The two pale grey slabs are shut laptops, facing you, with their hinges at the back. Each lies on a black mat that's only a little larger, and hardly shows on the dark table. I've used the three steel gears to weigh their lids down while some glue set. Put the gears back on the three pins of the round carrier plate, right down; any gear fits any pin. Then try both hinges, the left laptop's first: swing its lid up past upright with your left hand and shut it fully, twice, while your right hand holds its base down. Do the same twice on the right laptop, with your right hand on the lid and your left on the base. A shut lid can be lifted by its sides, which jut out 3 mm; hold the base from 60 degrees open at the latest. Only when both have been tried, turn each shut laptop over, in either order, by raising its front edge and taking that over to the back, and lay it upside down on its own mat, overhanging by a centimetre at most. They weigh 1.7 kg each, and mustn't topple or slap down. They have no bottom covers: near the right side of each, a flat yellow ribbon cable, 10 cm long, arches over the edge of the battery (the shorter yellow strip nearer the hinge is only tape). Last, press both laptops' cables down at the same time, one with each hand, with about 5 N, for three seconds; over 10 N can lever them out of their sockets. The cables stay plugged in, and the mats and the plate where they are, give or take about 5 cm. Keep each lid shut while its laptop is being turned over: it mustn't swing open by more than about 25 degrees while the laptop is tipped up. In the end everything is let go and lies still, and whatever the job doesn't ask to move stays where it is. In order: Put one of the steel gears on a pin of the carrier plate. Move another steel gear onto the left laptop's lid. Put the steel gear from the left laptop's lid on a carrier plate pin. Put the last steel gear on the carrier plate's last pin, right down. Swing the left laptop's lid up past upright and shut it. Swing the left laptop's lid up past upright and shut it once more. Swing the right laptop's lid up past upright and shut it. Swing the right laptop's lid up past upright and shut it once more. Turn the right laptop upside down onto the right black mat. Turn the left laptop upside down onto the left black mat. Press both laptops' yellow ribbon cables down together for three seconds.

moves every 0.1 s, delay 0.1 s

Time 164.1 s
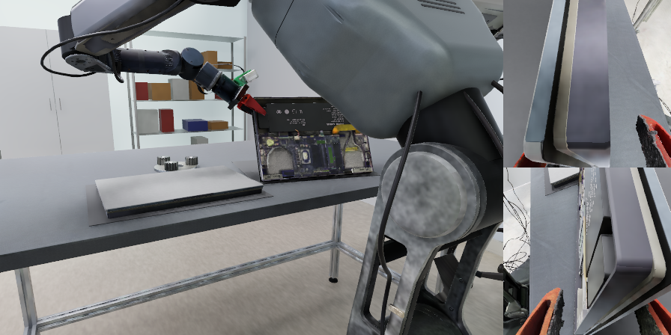C513 R588517512424553462474528592042 L508519487581558508529472409042

R497514500494499499500 L502515501494501499500
R497513500494498499518 L502514501495502499518
R497513501495497499518 L502514502496503499518
R497513503495496499510 L502514503496503499510
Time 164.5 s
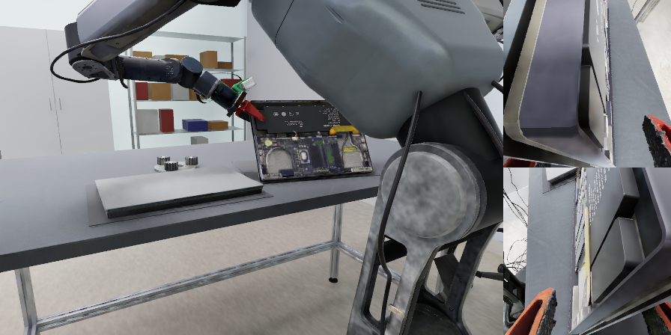C513 R587522515425552460474533591055 L507524491582557506529467410055

R497513502495496499500 L503513502495503499500
R497513501495496499500 L503513500495504499500
R497513501496497499500 L504514499495504498500
R498512500496497499500 L505512497495504498500
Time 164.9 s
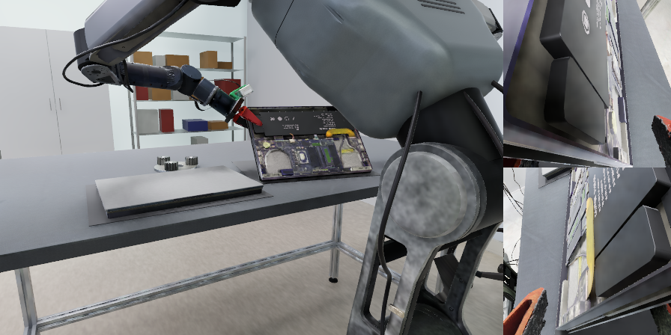C513 R586527519426552457473536589060 L505528495582556504528465411061

R498512499496496498520 L506512496495505498519
R498513499496495498520 L506512496495505499519
R497513501497496498511 L506512498496505499510
R497512501497496498500 L506509499497505498500
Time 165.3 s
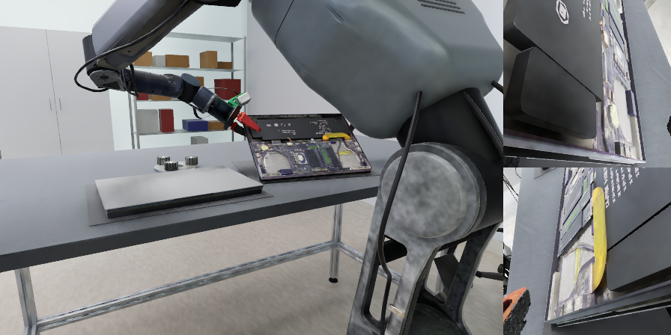C513 R586532522429554454471538588080 L504534498583556500526462411080

R498511500496495498500 L507508500496505497500
R498511500496495498500 L508508501496504497500
R498508498496496498500 L509505499497504498500
R498508497497497499514 L509505498498505498513
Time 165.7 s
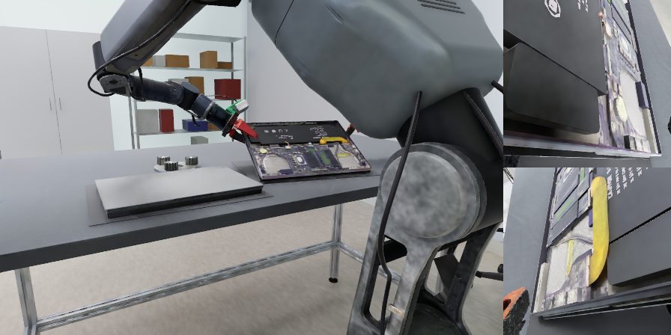C513 R585537525433556451470540587081 L502539500583556497524459412081

R499509497497496500514 L509506498499506498513
R499512499498496500507 L510507501499505499507
R498511500498496500500 L510506501499505499500
R498511499498496500500 L510506502500506499500
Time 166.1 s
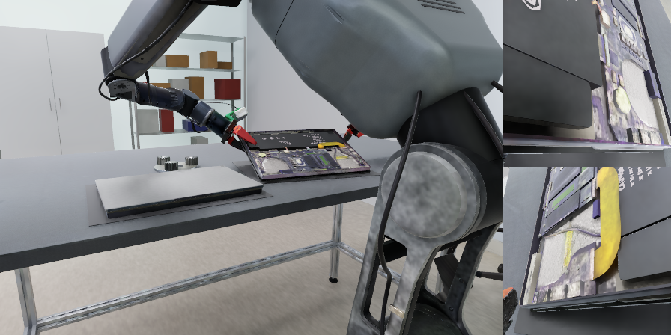C513 R585542527436557448468541585094 L501545501582557493522458412094

R498511500498496500500 L510506503500506498500
R498510499498496500500 L511503502500505498500
R498509499498496500500 L512502503499504498500
R498510500499497500500 L511502503500505498500
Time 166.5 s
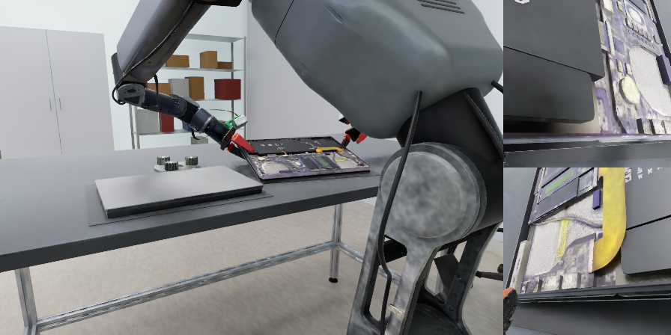C513 R585547529439558446465541584094 L500551502580558489519458411094

R497511500499497500500 L511502505500505498500
R498511501499497501500 L511502505501505498500
R497511501498497501500 L511502506501504498500
R496506499 L512496506501503497500
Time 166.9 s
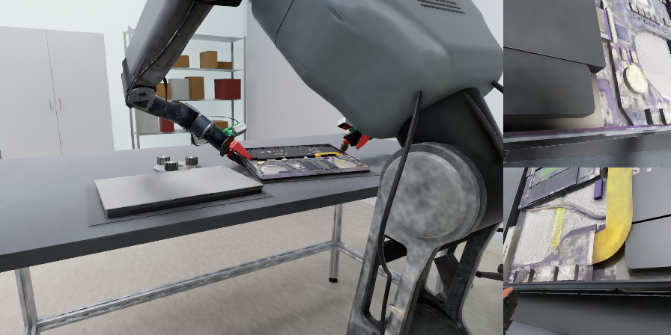C513 R585552530442559444462541583094 L499556502579559485515457411094

R498505500499498499500 L509498506501504500500
R500505502501496498500 L507500505501505502500
R502504502503495497500 L504502505503505505500
R503503503506495497500 L502503504505505507500
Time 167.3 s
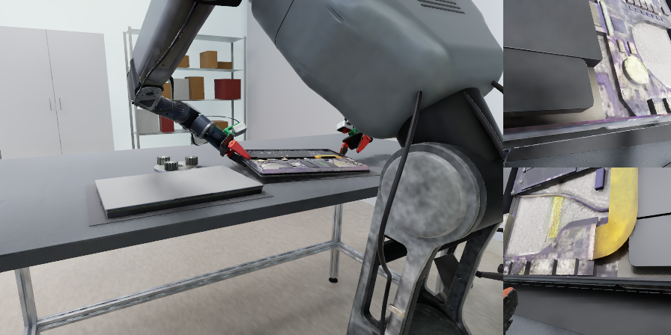C513 R586555530446561441459542581094 L498556502578559480511455411093

R506504503509496497500 L499504504508504507500
R507505504510499498500 L497505504509502507500
R508504506509499498500 L495505505508502506500
R509504506508498498500 L492505505507503507500
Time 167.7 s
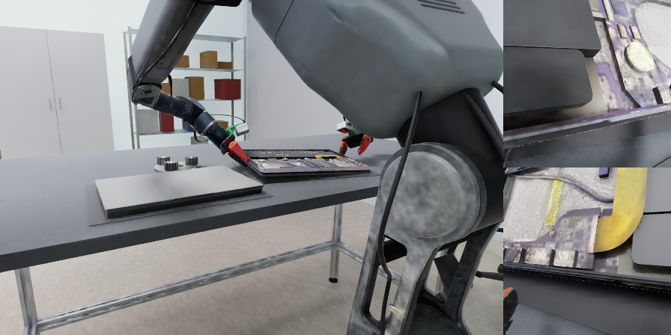C513 R587556530452567444455536582094 L498557502572567480509463408093

R510504506508499498500 L491504505507501506500
R510504507508501498500 L490504505507500505500
R512503507506502499500 L489504505506499503500
R513502505504502499500 L487503505504499503500
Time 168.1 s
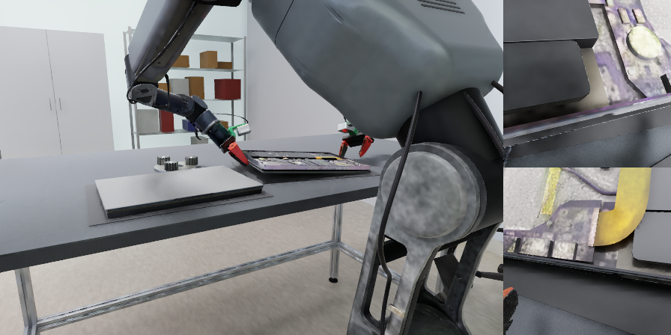C513 R588557532454572449453529583094 L497558501568571482507469405093

R512501502 L485502504504498503500
R511500501 L483502502503499503500
R511500501501501501500 L480501502503498502500
R513500501 L481500501503499502500
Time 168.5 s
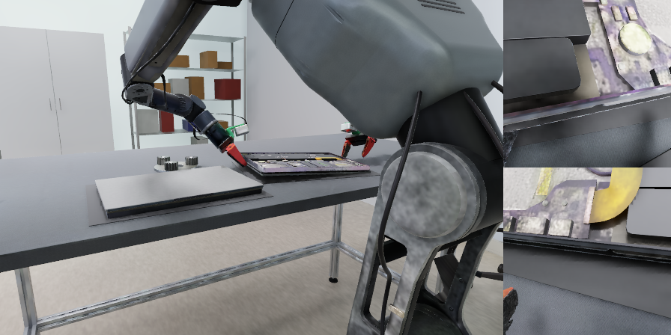C513 R591557534453574452453526585094 L495558501567572484507472404093

R516499501 L478499499503499502500
R517499502501501500500 L478498499503499502500
R512486500503500502500 L483481497506503500500
R507474498504499504500 L489465495510507499500
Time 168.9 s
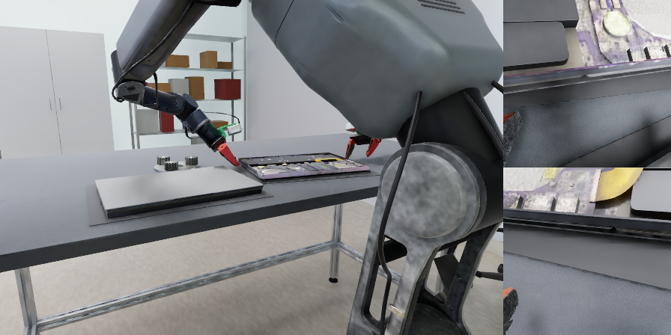C513 R596557535453575453453523585094 L489557500566574486507475403093

R499466494506499508500 L486454490513509498500
R492464491508500511500 L480454484513510496500
R490464488508500512500 L476456480512509496500
R491464487508501512500 L475456480512507497500
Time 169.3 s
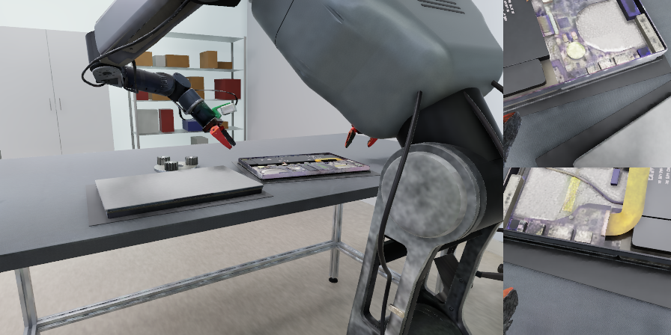C513 R593545532445572458449511585094 L486540495568572488492491401093

R497477492505501507500 L483472488508503498500
R503490496 L490490497503500500500
R502497499 L498501501
R500498498 L500501501
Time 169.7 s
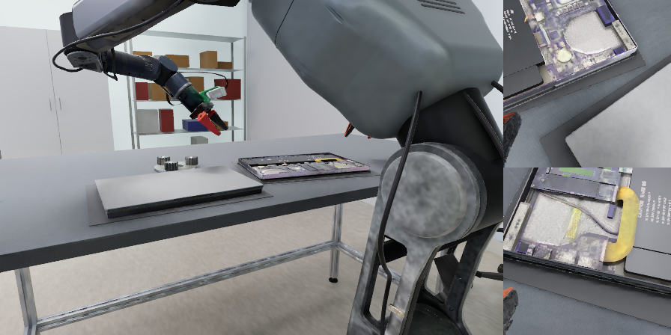C513 R592538530439570463449502586094 L480530491569572491487500401093

R499499498
hold
hold
hold
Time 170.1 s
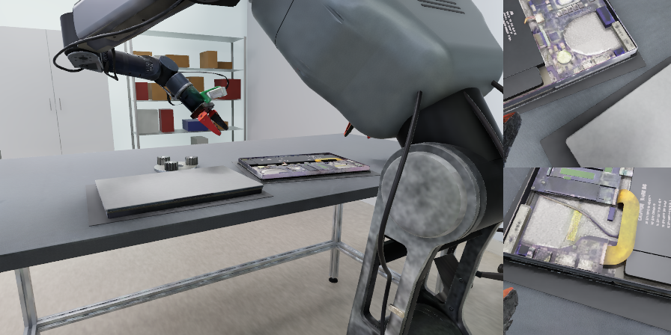C513 R592538530439570462449501586094 L480530491569571491487500401093

hold
L498502499500499499500
L494505494500499497500
L487509485500498494500
L480513477499496491500
L473517469498494489500
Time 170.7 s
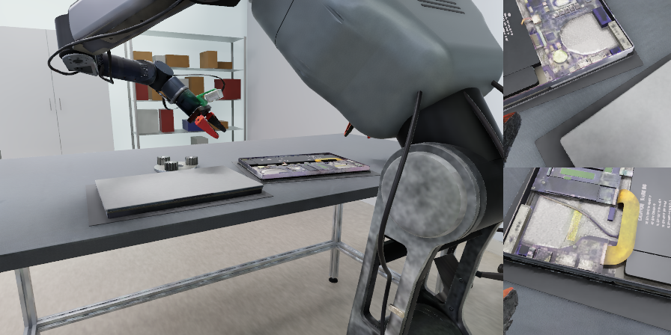C513 R592538530439570463449501586094 L478533488573567492487502401093

L469520462499492488500
L464521456499489488500
L459521451500487488500
L456520446501485490500
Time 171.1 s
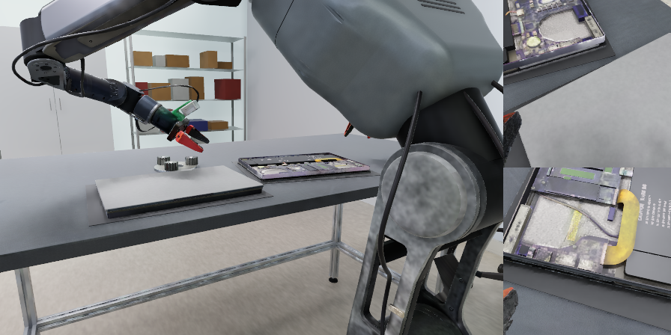C513 R592538530439570463449501586094 L467539474584554501497505400093

L454520442501483492500
L453517438501482494500
L452515436501481497500
L452512435501481500500
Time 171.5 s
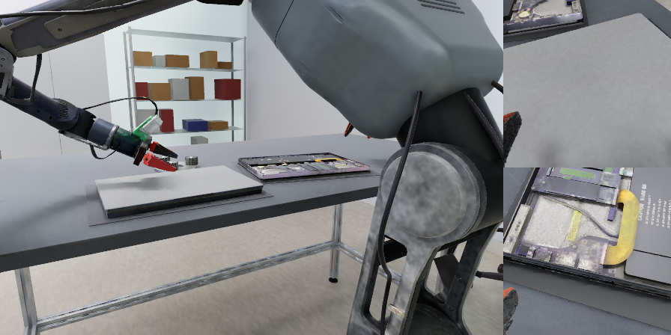C513 R592538530439570463449501586094 L451546452588543521519510402093

L452509435501482504500
L454504437500483506500
L458500440499484507500
L462498444498486508500
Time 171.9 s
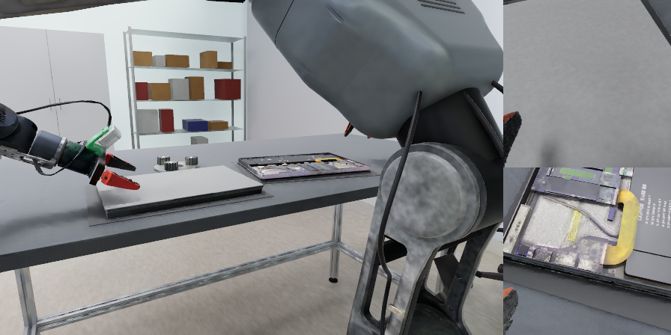C513 R592538530439570463449501586094 L434549429578546542540516410093

L468496451498489508500
L474495460498491508500
L481495470498493506500
L489496481499496503500
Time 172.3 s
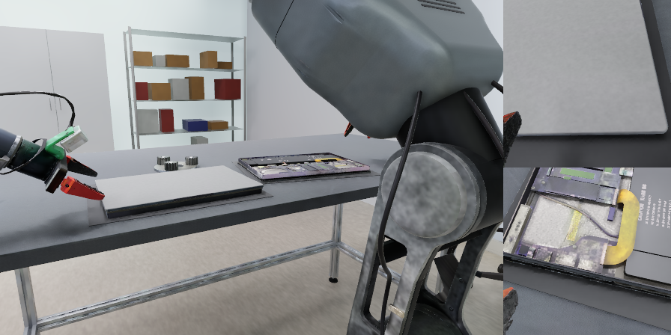C513 R592538530439570463449501586094 L422548412566555552550520415093

L495498492
hold
hold
hold
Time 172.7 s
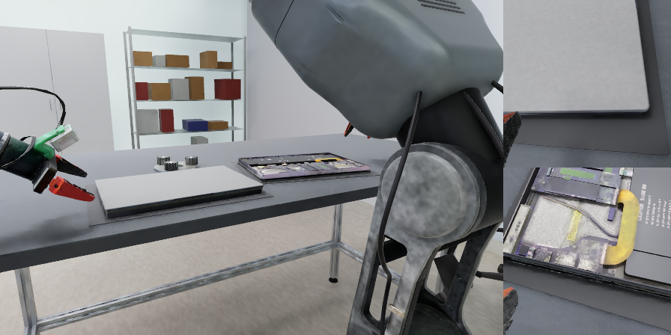C513 R592538530439570463449501586094 L420547408563556553551521417093

hold
R498500500
R491500500501500502500
R480501499502499505500
R469502496502499508500
R459503493503499511500
R451503490503498513500
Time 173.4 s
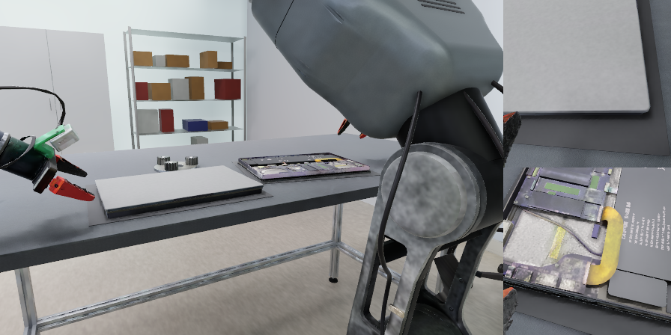C513 R584538530433566466450493586094 L420547408563556553551521417093

R445502488502499513500
R440502485502500514500
R436501481503500515500
R435500477502501515500
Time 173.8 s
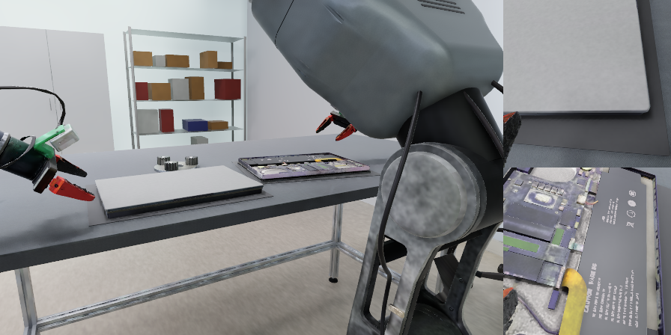C513 R563537528421554471454478586094 L420547408563556553551521417093

R435499474501503514500
R436500472500504513500
R439500469499505511500
R442501465498505509500
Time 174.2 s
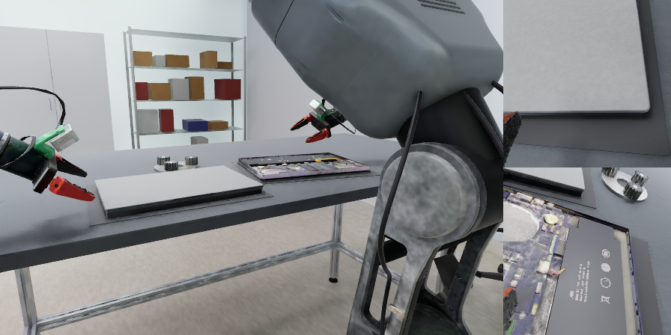C513 R539536521410539480465467588094 L420547408563556553551521417093

R447502462498505506500
R452505459497506504500
R457505456497505502500
R463508453496504499500
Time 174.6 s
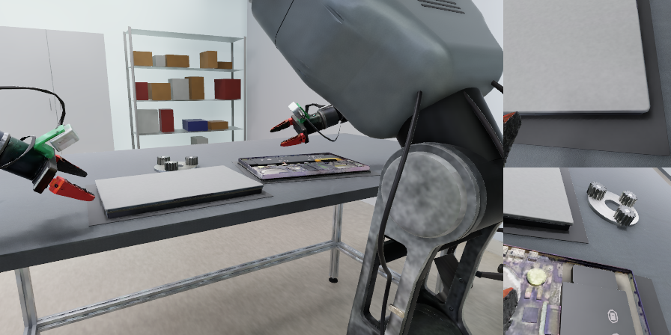C513 R520537510406533490478464591094 L420547408563556553551521417093

R469509450495503496500
R474509448496501494500
R479509445496499493500
R485509445496497493500
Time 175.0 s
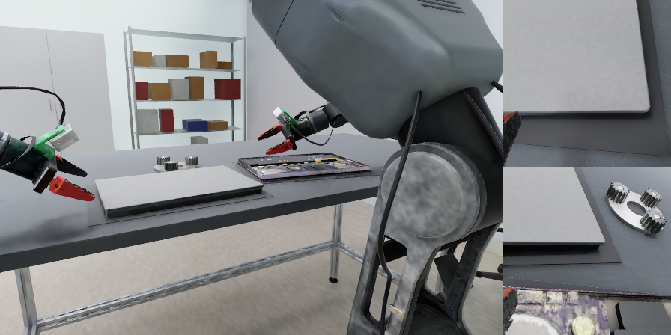C513 R510541494409540495481468593094 L420547408563556553551521417093

R490508445496496492500
R494507448497495491500
R497504450497494492500
R500502453498493493500
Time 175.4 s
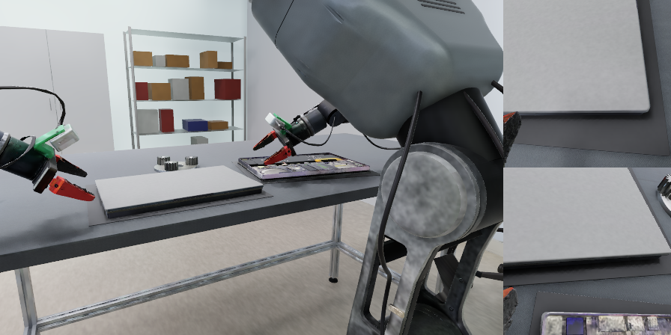C513 R508545476415552490473474593094 L420547408563556553551521417093

R502501458498493493500
R503500464498494494500
R502499471499494496500
R502499478499495497500
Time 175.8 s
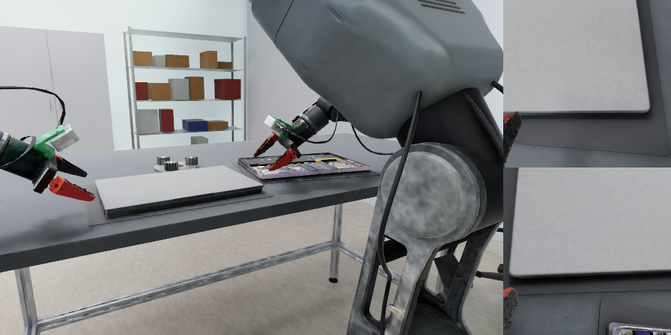C513 R510546462422560483463478590094 L420547408563556553551521417093

R500499486
R499499493
R499499496
R499499498
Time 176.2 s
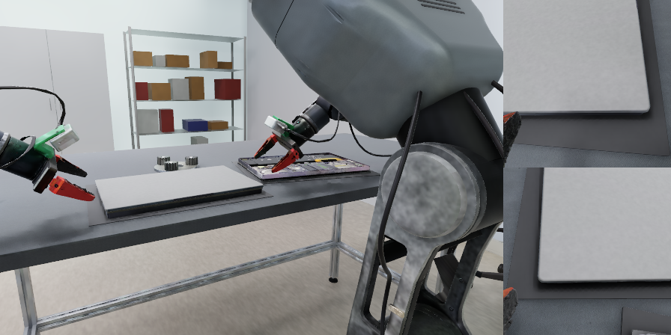C513 R510546458424562480460479589094 L420547408563556553551521417093

R499500498
R499500498
R499500498
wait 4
R499506500498500499500 L501506501497500499500
R499512499495500497500 L503512501494500497500
